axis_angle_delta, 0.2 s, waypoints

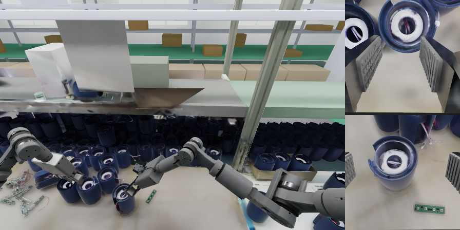R 470 167 191, 24 64 -73, 93 -36 -1, 81. L 486 408 180, 25 -5 -97, -22 -98 -1, 38. Base. Camera 54 -2 790, 84 0 -55, 0 -100 0

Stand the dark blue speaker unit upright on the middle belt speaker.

right position: -0.7 0.0 0.0
left position: 0.0 0.0 0.0; rotation: -0.05 0.74 0.67 0.1; gripper: 4.0
base: 1.0 0.0 0.0
